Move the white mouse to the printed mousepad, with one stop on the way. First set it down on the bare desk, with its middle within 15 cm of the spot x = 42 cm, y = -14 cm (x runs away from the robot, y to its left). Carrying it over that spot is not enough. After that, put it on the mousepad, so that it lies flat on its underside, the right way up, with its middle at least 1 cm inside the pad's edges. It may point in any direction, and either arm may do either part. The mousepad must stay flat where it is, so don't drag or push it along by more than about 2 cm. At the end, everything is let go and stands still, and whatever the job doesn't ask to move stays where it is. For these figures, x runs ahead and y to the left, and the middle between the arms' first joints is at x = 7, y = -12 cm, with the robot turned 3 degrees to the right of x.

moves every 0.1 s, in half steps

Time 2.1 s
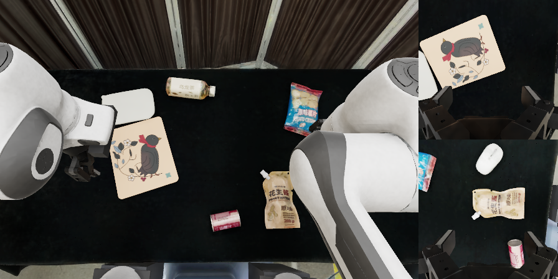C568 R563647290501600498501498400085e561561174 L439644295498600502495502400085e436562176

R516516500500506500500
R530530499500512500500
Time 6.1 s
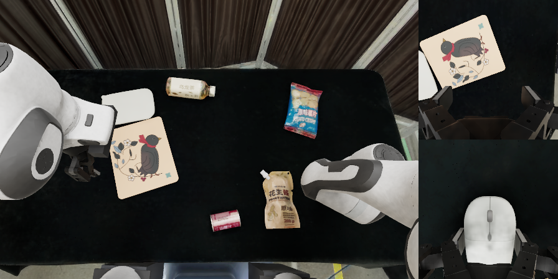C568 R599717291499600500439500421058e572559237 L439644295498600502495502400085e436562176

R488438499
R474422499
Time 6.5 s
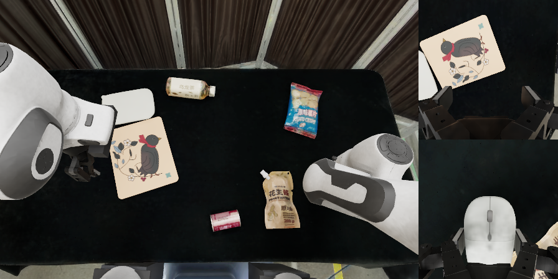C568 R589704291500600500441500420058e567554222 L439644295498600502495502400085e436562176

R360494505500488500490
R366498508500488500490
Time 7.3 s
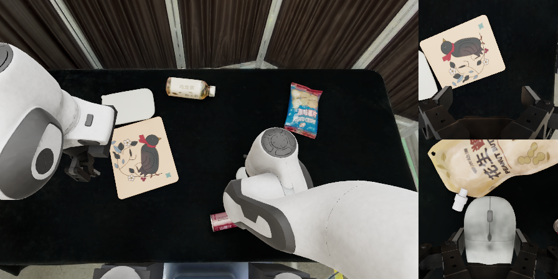C568 R533704295499600500458500409058e555555223 L439644295498600502495502400085e436562176

R372502511500486500490
R372506509500488498490
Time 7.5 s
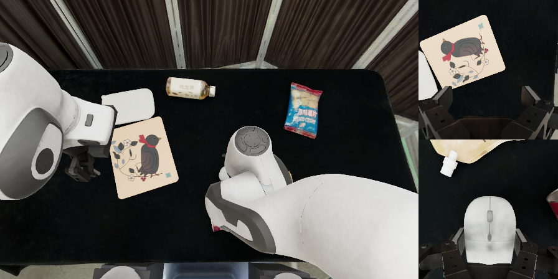C568 R520704295499600501463500407058e552556227 L439644295498600502495502400085e436562176

R392524509498494498490
R415536511
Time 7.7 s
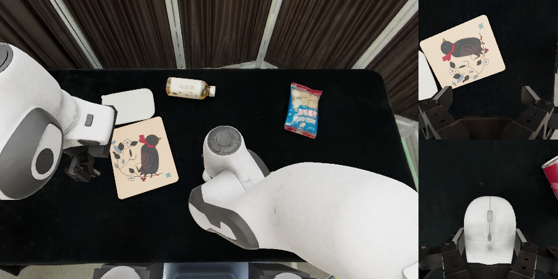C568 R510706296499600500465500406058e550557232 L439644295498600502495502400085e436562176

R457548509
R473546507
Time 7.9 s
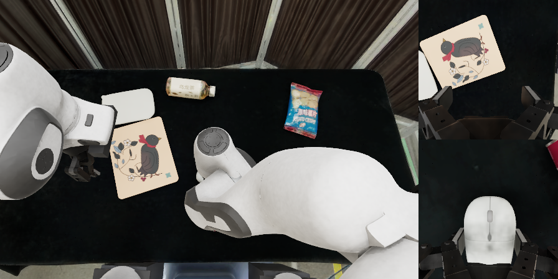C568 R504712296499600499465499406058e547561240 L439644295498600502495502400085e436562176

R492536503
R498528504
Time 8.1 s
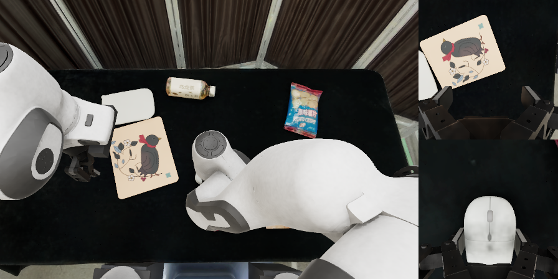C568 R503716296499600499465499407058e546563244 L439644295498600502495502400085e436562176

R502516504
R500510504
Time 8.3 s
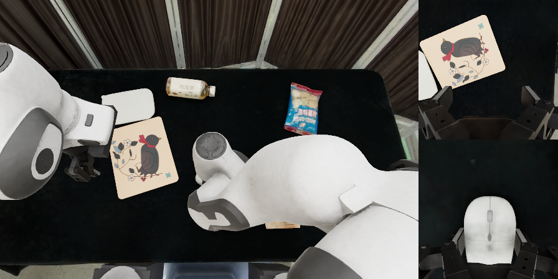C568 R504717297500600499464499407058e546564246 L439644295498600502495502400085e436562176

hold
hold
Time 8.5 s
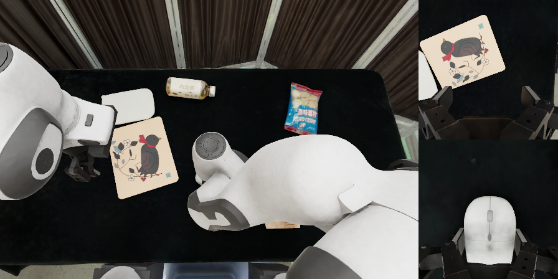C568 R504717297500600499464499407058e546564246 L439644295498600502495502400085e436562176

hold
hold
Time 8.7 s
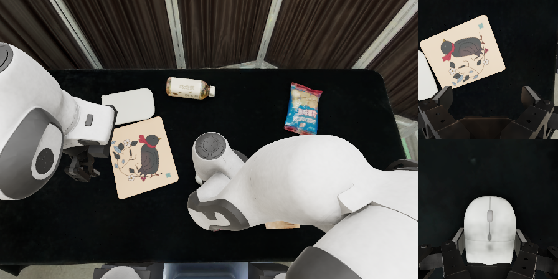C568 R504717297500600500464500407058e545564246 L439644295498600502495502400085e436562176

R500502502502498500528 L506504499
R500502502500498500528 L512508501
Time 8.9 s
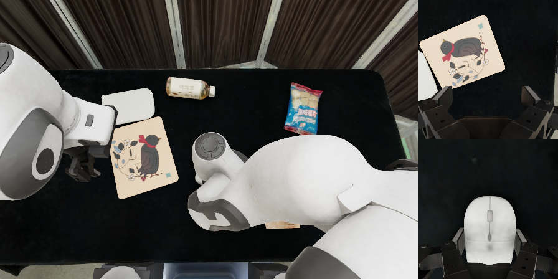C568 R503718297500600500465500406061e545564246 L440644295498600502495502400085e436562176

R502500500500500500528 L530518501500504500500
R502498500500500500521 L541524504
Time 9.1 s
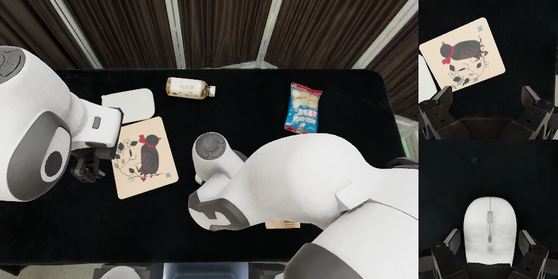C568 R504718297500600500465500406077e545564246 L443646295498600502494502400085e436562176

R500472500500500500512 L559536504500506498500
R500450498 L569542505500508498500
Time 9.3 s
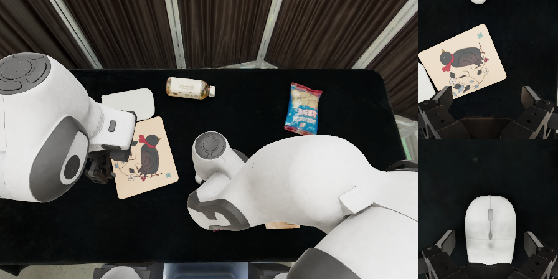C568 R503715297499600500465500406085e546563243 L449650295498600502491502400085e435561178

R516420496 L589556505500510500500
R531410493 L599566506500510500500
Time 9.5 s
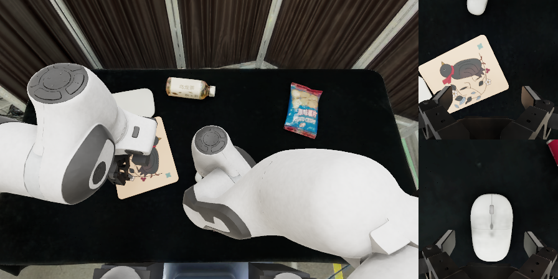C568 R505707297500600500465500406085e549559235 L458656295498600502487501401085e435559182

R569418491 L603572505500510498500
R595430490 L599572506500510498500
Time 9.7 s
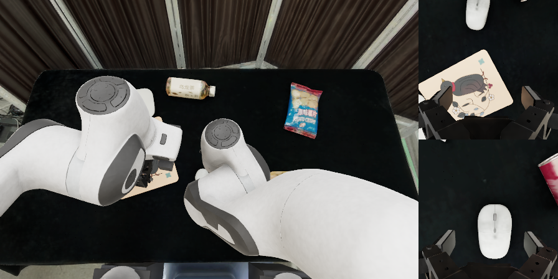C568 R512698297500600500465500406085e552555224 L469663296499600501483501402085e436557189

R618452490 L595574506500512498500
R620464492 L597578506500512500500
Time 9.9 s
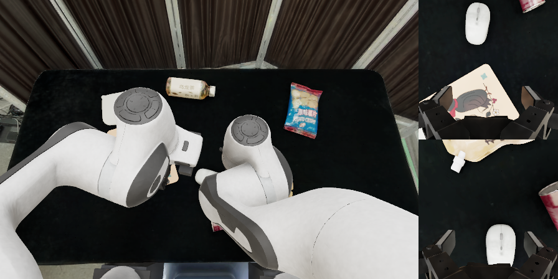C568 R525693296500600500465500406085e555554215 L479671296499600501478501403085e438555197

R622478491 L591582509500510498500
R624484491 L589584509500510498500
